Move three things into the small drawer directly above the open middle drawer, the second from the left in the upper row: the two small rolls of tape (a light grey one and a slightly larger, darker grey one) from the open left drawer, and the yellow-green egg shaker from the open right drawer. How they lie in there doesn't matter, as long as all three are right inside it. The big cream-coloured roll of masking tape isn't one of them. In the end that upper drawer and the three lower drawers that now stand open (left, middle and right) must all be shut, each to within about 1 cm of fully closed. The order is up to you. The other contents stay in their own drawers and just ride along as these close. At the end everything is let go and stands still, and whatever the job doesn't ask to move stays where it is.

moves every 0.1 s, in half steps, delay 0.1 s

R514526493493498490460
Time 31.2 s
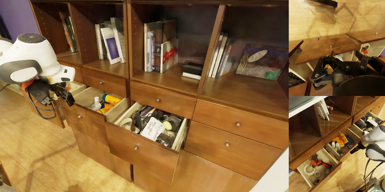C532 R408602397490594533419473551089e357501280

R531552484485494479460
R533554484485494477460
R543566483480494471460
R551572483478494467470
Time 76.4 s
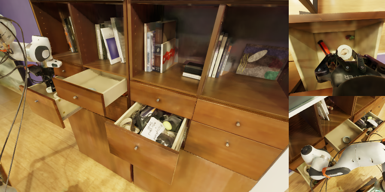C532 R346618463489599495416494553059e368510353

R536360472496500504490
R556366461
R575370452496502502490
R581372447
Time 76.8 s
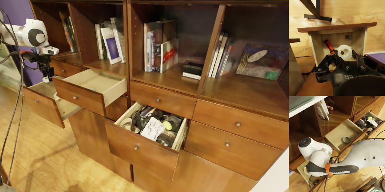C532 R353597458491599495417495556059e368505344

R588380443496500502490
R590386439496500504490
R585410445498500504490
R581432451
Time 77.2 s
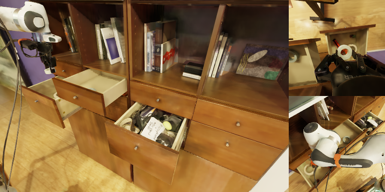C532 R368580450493600495419498558059e369501334

R575450456498498504490
R552470467496496506490
R554482467496496504490
R560488466498496504490
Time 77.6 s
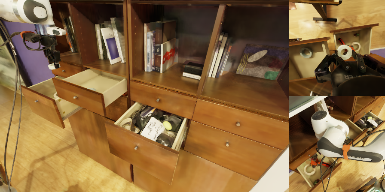C532 R378573445494600495420498560059e369499328

R574490460
R562492466498496504490
R566492464498496502490
R568496462
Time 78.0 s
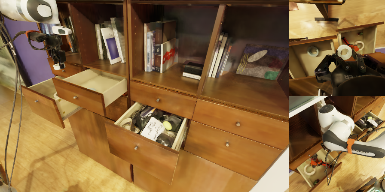C532 R389572439494600495421498561059e370498325

R579498459498496502490
R566500466
R570500464496496500490
R574500464
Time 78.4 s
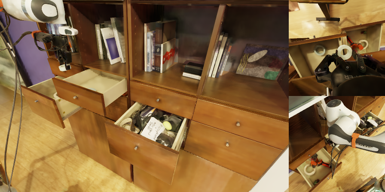C532 R400572434494600495422498562059e371497322

R582498461496496498490
R568498468
R568510468
R568524468498496500490
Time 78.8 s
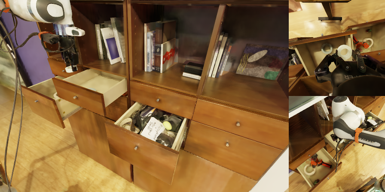C532 R410572430495600494423500564059e372497321

R572534466
R562558476
R547576487
R530578496502494498490
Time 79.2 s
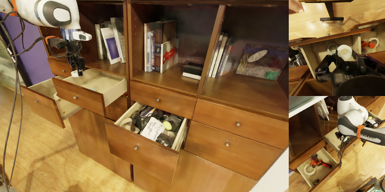C532 R419578424495600493424500565059e373497320

R518582503502494498490
R513578509502494498490
R513570511502494498490
R513562513500492498490
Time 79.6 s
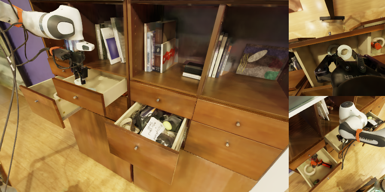C532 R420590423495600493424501565059e373497321

R513546513500492498490
R513538515502492498490
R511532515502494498490
R511528515502494500490
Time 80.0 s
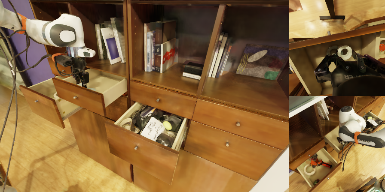C532 R420595423495600493424501565059e374498322

R511526515502494500490
R511526515502494500490
R511526517502494500490
R511526515502494500490
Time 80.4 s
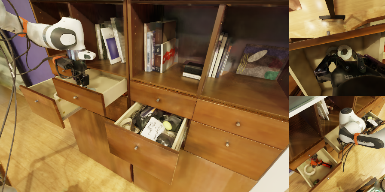C532 R420598423495600493424501565059e374498322

R511526515502494500490
R511526515502494500490
R511524515502494500490
R511524515502494500490
R511524515502494500490
R511524515502494500490
R511524515502494500490
R511524515502494500490
R507516512502494500514
R506506508502494500514
R502494504500494500514
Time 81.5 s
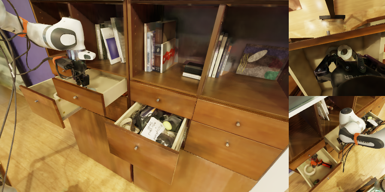C532 R420598422495600493424501565065e374498322

R500480502502494500508
R502450504502494500500
R502424504502494498500
R518394495500494496500
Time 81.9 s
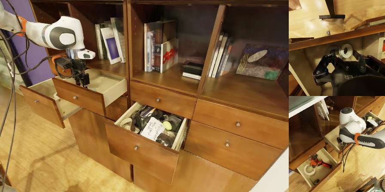C532 R420595422496600494424501565073e373497320

R537372488500496494500
R564396476500498494500
R582428467500498494500
R594462462
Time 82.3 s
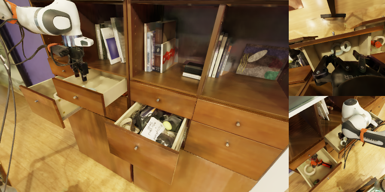C532 R426579419500600497425502566073e371497316

R574484470498496498500
R574494472
R578496473498494498500
R588496469498494496500
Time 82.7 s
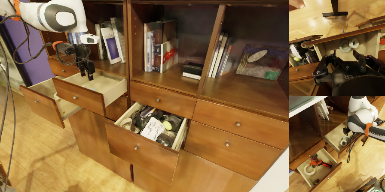C532 R435577414501600497425503567073e372496314

R575496478498494496500
R581496481500496496500
R585498483502494494500
R597498480502494494500
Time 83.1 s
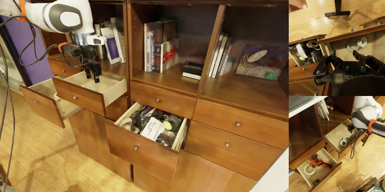C532 R446577407503600497426504567073e373496313

R585500487500494494500
R589502485500494494500
R593502486500494494500
R603502482500494494500
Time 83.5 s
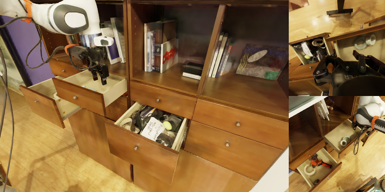C532 R456577402505600498427505568073e374497313

R589502487500496494500
R593504486500496494500
R595506486500494494500
R605508480500494492500
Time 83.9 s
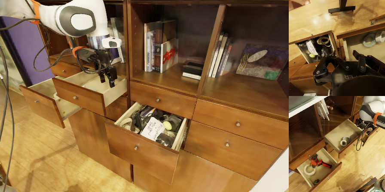C532 R465578397506600499428505569073e376497314

R591508487500494494500
R595512486500494494500
R597514486500494494500
R605518482500494494500
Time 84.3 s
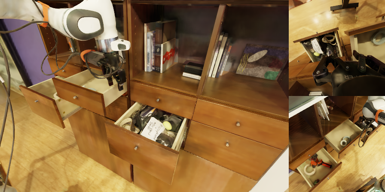C532 R476579392509600500428506569073e379497315

R591516489500494494500
R593520490500496494500
R595522490500496494500
R603526486502496494500
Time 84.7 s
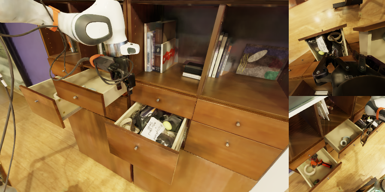C532 R487581387512599500429508570073e382498318

R589522493502494496500
R591528491502494496500
R595530492502494496500
R603536490502496496500
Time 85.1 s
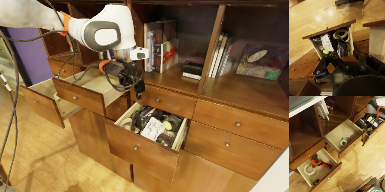C532 R497585382514599500430510571073e386500320

R588530495502496496500
R593534494502496496500
R597534492502494496500
R605538488504494496500
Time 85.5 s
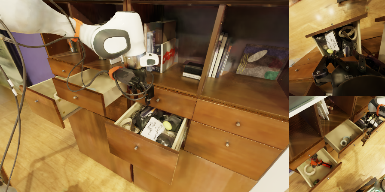C532 R508589378516599501431510572073e392502324

R593532492502494496500
R595538492502494496500
R599542494502494494500
R603546494502494494500
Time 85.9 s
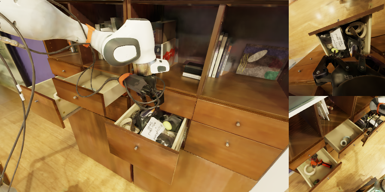C532 R518594374517598502432511572073e398505327

R586538499502494494500
R580544507502494496500
R571546514502494496500
R567546518502494496500
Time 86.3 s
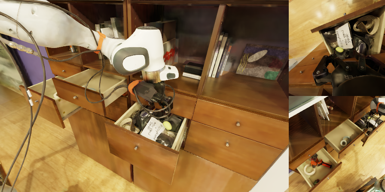C532 R526599371519598503432511573073e403509330

R561546518502494496500
R551536517502494496500
R545532517502494496500
R541526518502494498500
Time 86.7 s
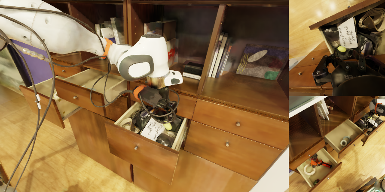C532 R531604372521598502433512573073e407512332

R539526518502494498500
R539526518502494498500
R539528518502494498500
R537530518502492498500
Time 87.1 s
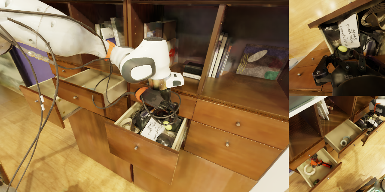C532 R533606372521598502433513574073e409513334

R535528518502492498500
R533522516502492498500
R529518516502494498500
R527514516504494498500
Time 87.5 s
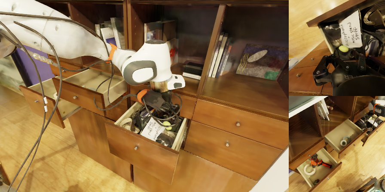C532 R534608372522598502433513573073e410514334

R525512516504494498500
R523512515504494500500
R523512515502492500500
R521512513502494500500
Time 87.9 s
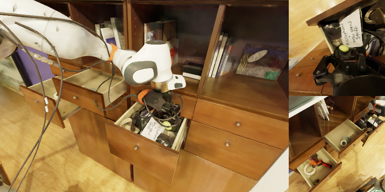C532 R535608373522598503433513573073e411515335

R515512511
R508506506
R502502504
R498496502
